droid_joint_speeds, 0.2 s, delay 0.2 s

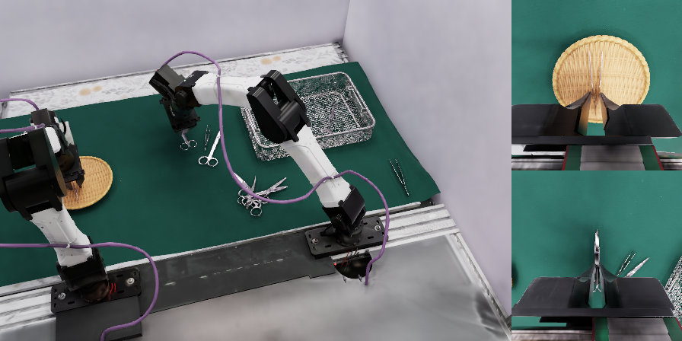R joints 43 133 111 -37 14 26, 421 46 52, 54 15 -83, 23 -97 -2, 10. L joints 8 91 50 -25 1 2, 313 350 30, 41 4 -91, 11 -99 0, 21. Camera -510 49 1008, 60 -14 -78, -23 -97 0

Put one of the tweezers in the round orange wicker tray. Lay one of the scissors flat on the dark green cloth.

[0.00, 0.01, -0.09, 0.10, 0.00, 0.00, 1.00, 0.00, 0.00, 0.00, 0.00, 0.00, 0.00, 0.77]
